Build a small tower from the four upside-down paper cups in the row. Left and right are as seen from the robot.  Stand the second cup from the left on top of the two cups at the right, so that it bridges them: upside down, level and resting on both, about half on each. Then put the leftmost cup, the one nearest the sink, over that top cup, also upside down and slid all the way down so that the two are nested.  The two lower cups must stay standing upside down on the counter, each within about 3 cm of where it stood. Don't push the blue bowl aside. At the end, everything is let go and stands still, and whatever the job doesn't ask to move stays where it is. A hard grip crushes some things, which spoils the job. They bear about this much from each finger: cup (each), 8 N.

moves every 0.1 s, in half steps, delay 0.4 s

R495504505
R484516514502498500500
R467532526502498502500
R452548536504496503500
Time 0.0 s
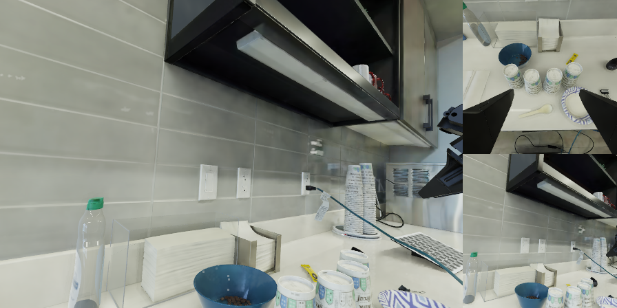C495 R579504340450565558576502564086

R443562541504496503500
R438574540504494503500
R438582536506494503500
R441586529506494503500
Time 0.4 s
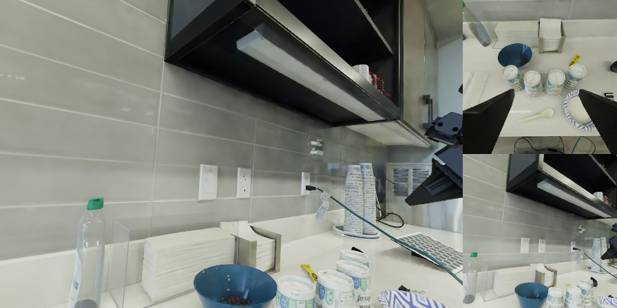C495 R571512345448563558575502566086

R448584522507494505500
R460580515504496503500
R469568508504496503500
R478550503
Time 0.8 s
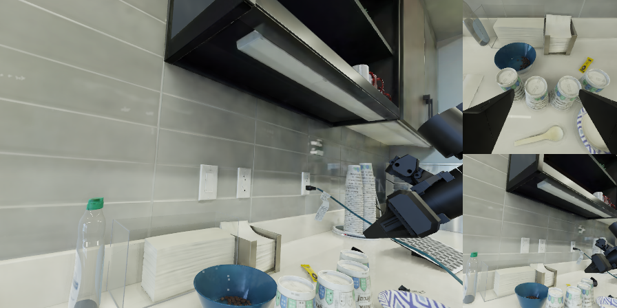C495 R559529352444560558572501569086

R488530501
R496512500
hold
hold
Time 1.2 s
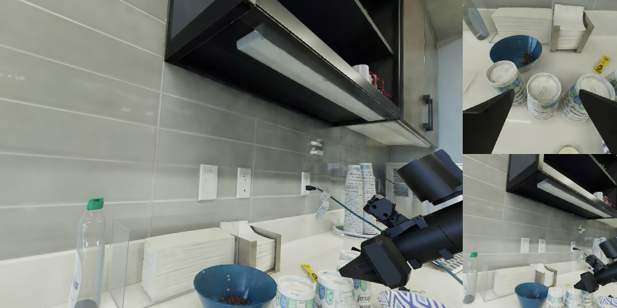C495 R554541353441557558570501571086

hold
hold
R497506504500498500495
R493514509500498500495
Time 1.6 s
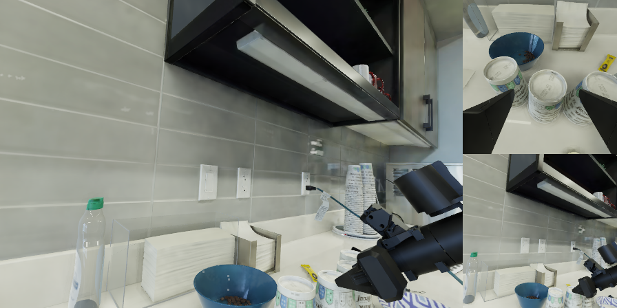C495 R553542353442557558570500571085

R493514509500500500495
R493514507
R493512507500500502495
R495510507
R495508507
R495508505
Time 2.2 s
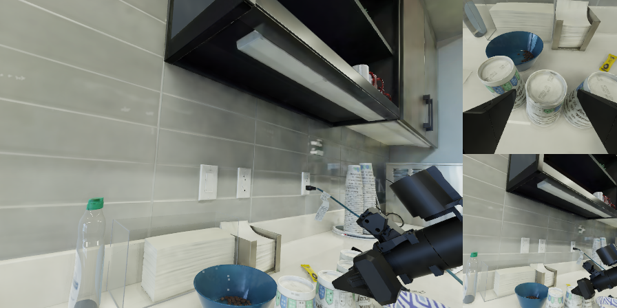C495 R552545355441557558570500571079

R497508504
R497506504
R496508502
R496508502
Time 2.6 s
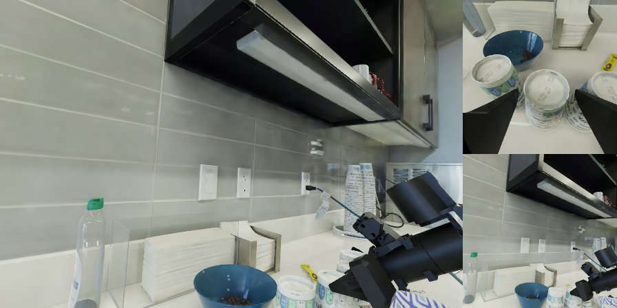C495 R551547356441556558570501571075

R497508504
R496506502
R496504502502500500495
R494504503502500500495
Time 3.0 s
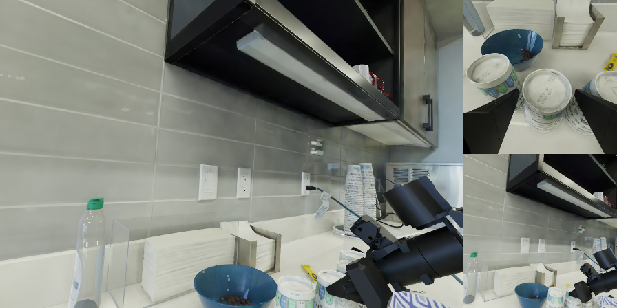C495 R551548357441556558570501571075

R496508502500500500495
R497506504
R497506504
R497504504
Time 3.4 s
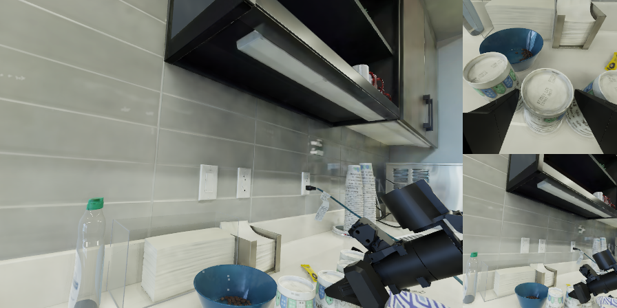C495 R550550357441556558570500571066

R498500500500500500495
R498500500500500500495
R500500500500500500495
R500500500500498500495
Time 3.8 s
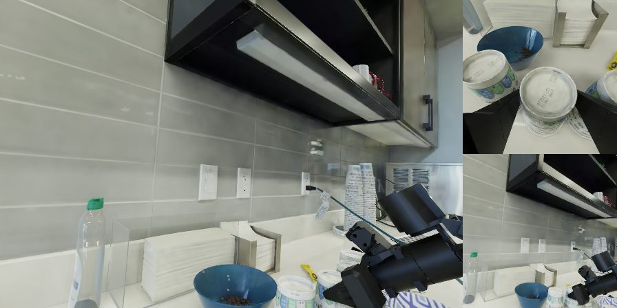C495 R550551358441556558571500571067

R498500500500500500495
R498500498500500500495
R500498500500500500509
hold
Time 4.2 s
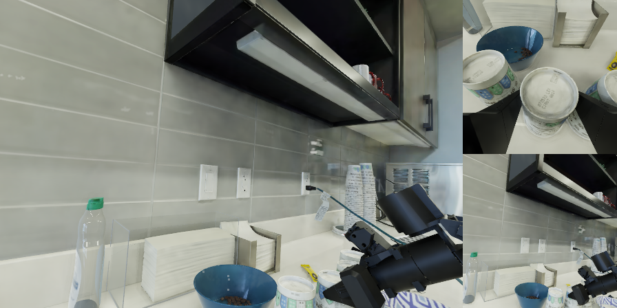C495 R549551358441556558570500571061

hold
hold
R498490502
R495468509
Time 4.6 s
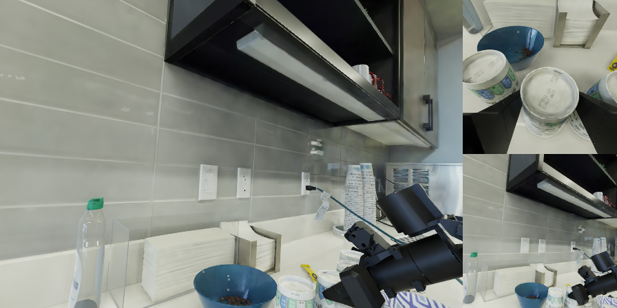C495 R549551358441557558570500571061

R492436513
R492412513
R495396509
R502396504500502500500
R506404497
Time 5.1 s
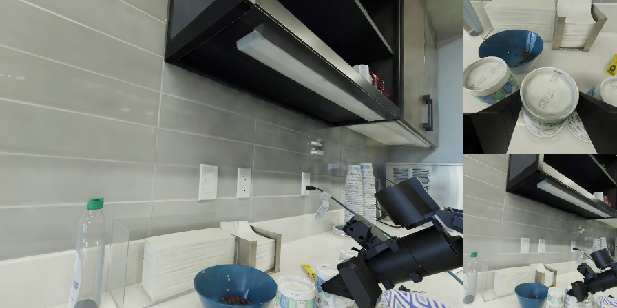C495 R548545360442557558571500571061

R509424495
R507452495
R504482500
hold
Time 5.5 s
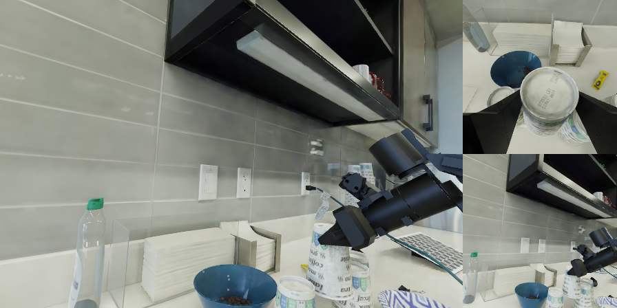C495 R548524361442556558571500571061

hold
hold
hold
hold
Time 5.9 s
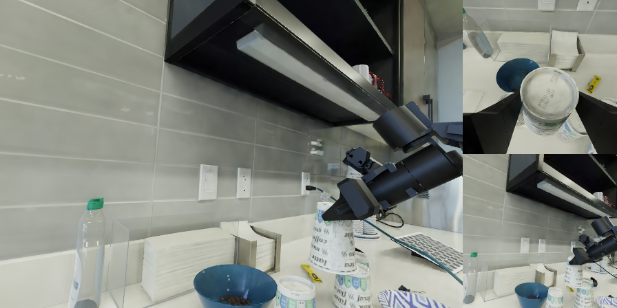C495 R549518360442556558571500570061

R526502531500510500500
R584504597500530500500
R638508640500544500500
R627506618500538500500
R563500553500518500500
R509498509
hold
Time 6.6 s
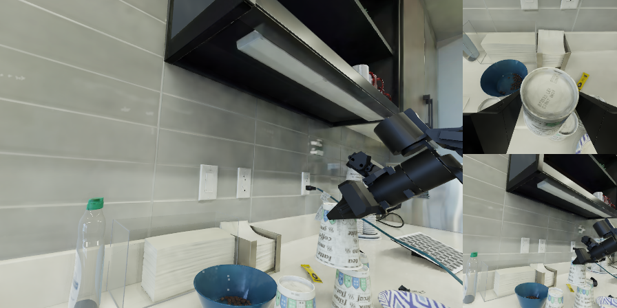C495 R567520379455557569584500554061

hold
hold
hold
hold
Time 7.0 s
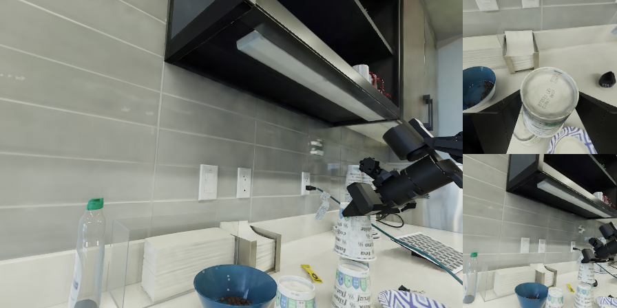C495 R572520383459557571586500550061

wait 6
R500504500
R500508500
R500510498
R500508498
R500506500
R500508500
R500508500
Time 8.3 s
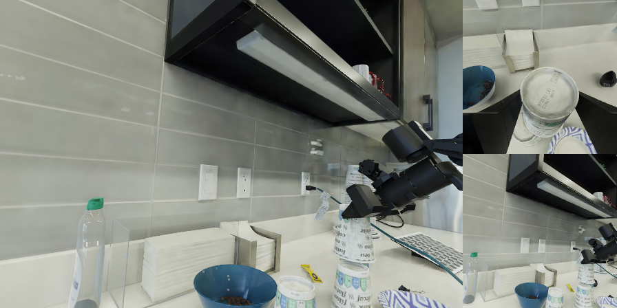C495 R572521383459557571586500550061

hold
hold
hold
hold
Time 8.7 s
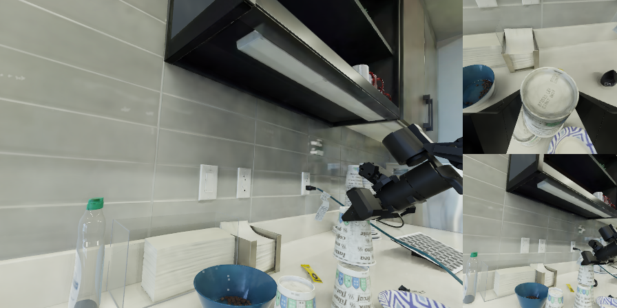C495 R572522383458557571586500550061

R502500498500502500525
R502500496500502500525
R502496496500500500514
R505490495
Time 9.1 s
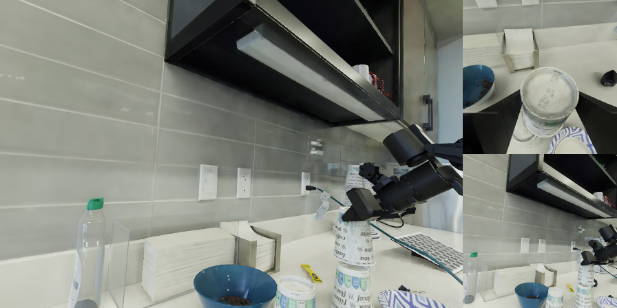C495 R572522383458557571586500550067

R508486487502500504500
R512482480507500505500
R513482478509500505500
R512480480509500505500
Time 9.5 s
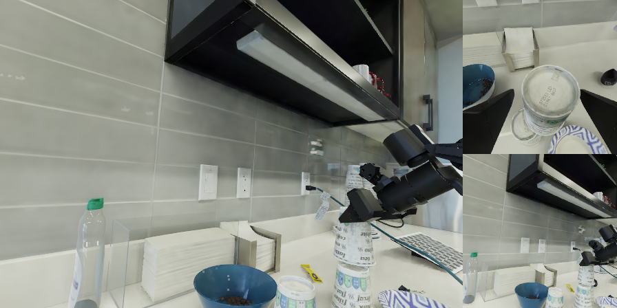C495 R572522382459557571587500550086

R512480480509500505500
R513480478509500505500
R513480478509500505500
R511482478506500503500
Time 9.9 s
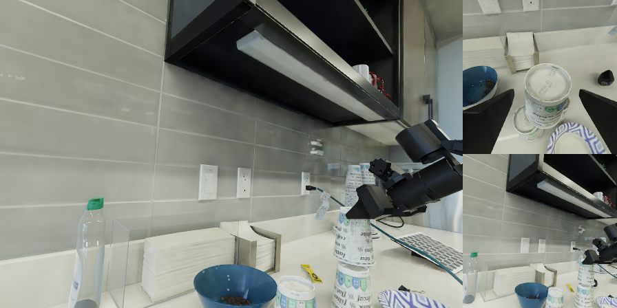C495 R575518378457552574586501550086

R512482480506500503500
R512482480507500505500
R511482478509500505500
R511480478509502505500
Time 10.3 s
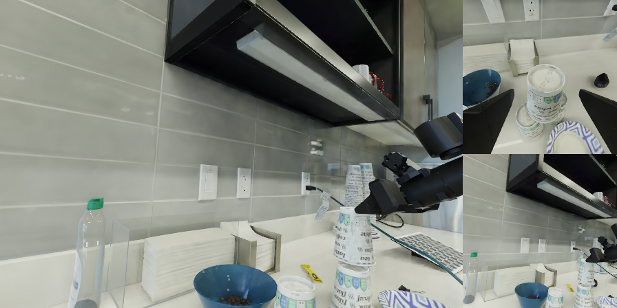C495 R577515374455547576586501550086

R514482480509502505500
R514480480509500505500
R513480478507500505500
R514482480506500503500
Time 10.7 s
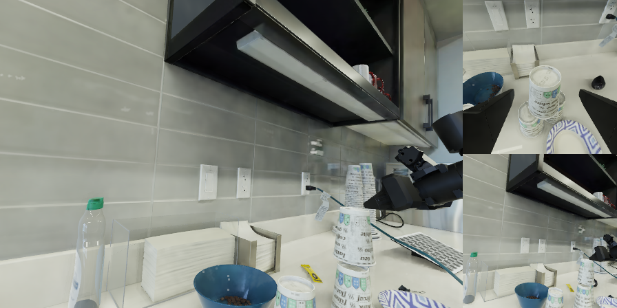C495 R579511370454542578586501551086

R509490489
R502496496
hold
hold
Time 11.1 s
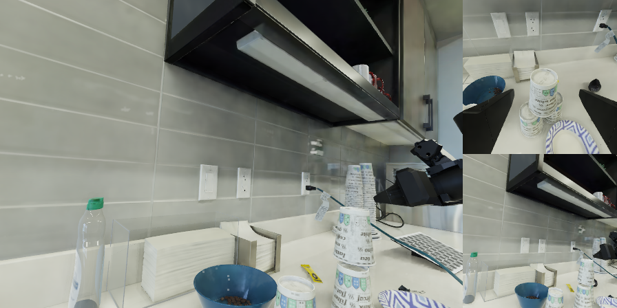C495 R582508366453536580586501550086

R486506500500498502500
R445530499500488500500
R394562493500476500500
R356590477500468500500
R339606453500464500500
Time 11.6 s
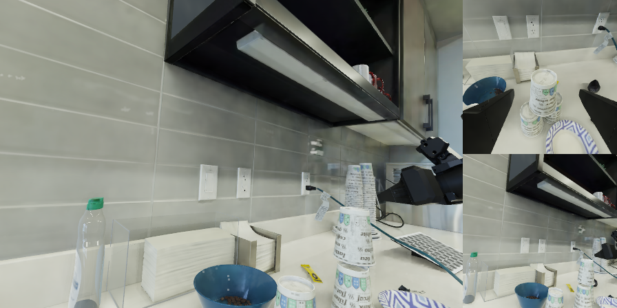C495 R581508365452535580586501551086

R340610431502462500500
R361604420502466500500
R394586424500472500500
R437554449500482500500
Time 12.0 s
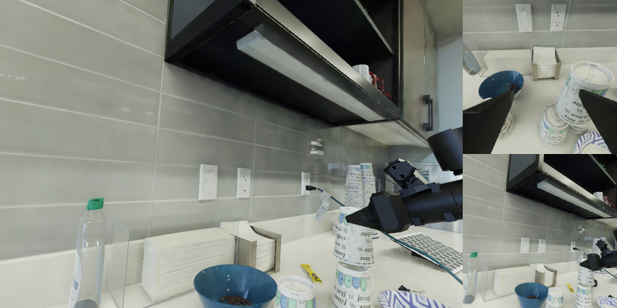C495 R555524360437535569574501567086

R477522479500492500500
R496502497
hold
hold
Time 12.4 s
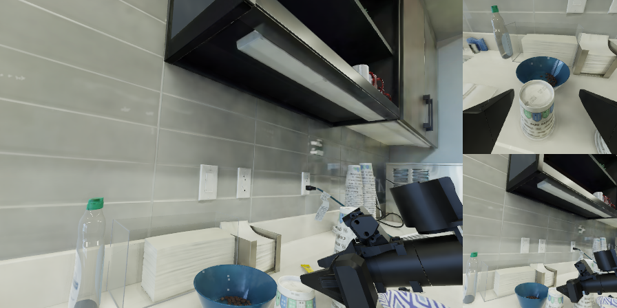C495 R533542345424536555559501581086

hold
hold
R496504502502500502495
R493514507500502500495
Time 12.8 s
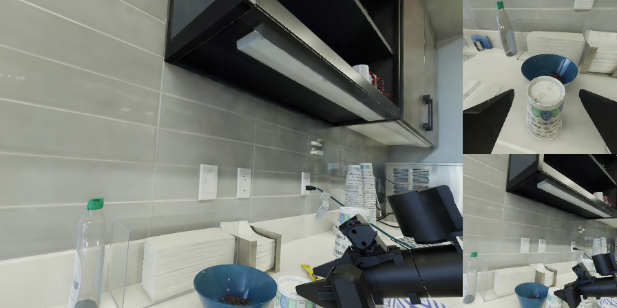C495 R533542345424536554558501581086

R491516505500500500495
R491514505
R493512505500500500495
R495512505
R494510503
R494506503
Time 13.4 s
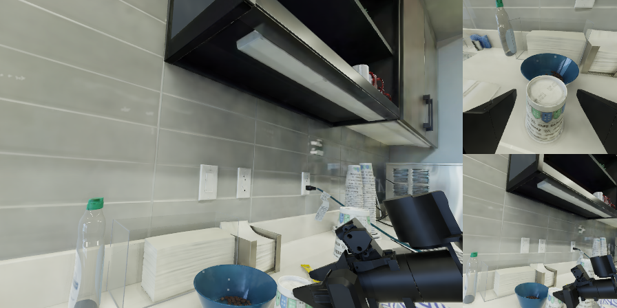C495 R531545347424535555558501581075

R494508503
R495508505
R495508505
R497508504
